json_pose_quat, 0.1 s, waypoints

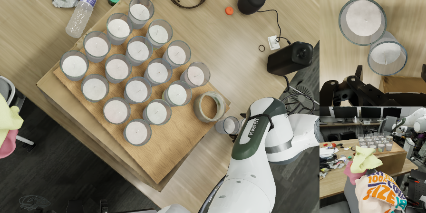R 510 -541 117, 11 18 -98, -83 56 1, 80. Camera 447 12 1114, 12 -25 -96, -1 -97 26
{"arm": {"position": [0.510, -0.541, 0.117], "rotation": [0.090, -0.468, 0.877, 0.053], "gripper": 0.080}}

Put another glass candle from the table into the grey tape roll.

{"arm": {"position": [0.514, -0.537, 0.108], "rotation": [0.092, -0.466, 0.879, 0.049]}}
